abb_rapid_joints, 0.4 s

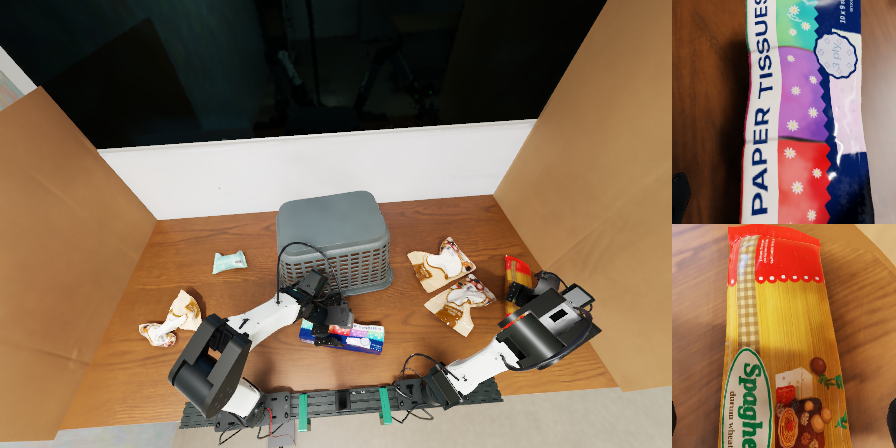R joints -67 111 60 1 -27 -27, 244 -646 68, 64 -36 -68, -50 -86 -1, 98. L joints -38 92 47 -28 38 62, 186 -12 81, -16 -62 -77, -97 25 0, 97. Camera -63 2 894, 63 -3 -77, -9 -100 -3
T_ROB_R: MoveAbsJ [-67.2,110.6,59.9,1.0,-26.5,-27.2], vmax, fine, tool0;
T_ROB_R: g_MoveTo 98.3;
T_ROB_L: MoveAbsJ [-37.8,92.1,47.1,-28.3,37.5,62.2], vmax, fine, tool0;
T_ROB_L: g_MoveTo 97.5;

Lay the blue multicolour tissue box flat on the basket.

T_ROB_R: g_MoveTo 98.4;
T_ROB_L: MoveAbsJ [-38.5,98.0,41.8,-19.1,37.0,61.6], vmax, fine, tool0;
T_ROB_L: g_MoveTo 97.9;
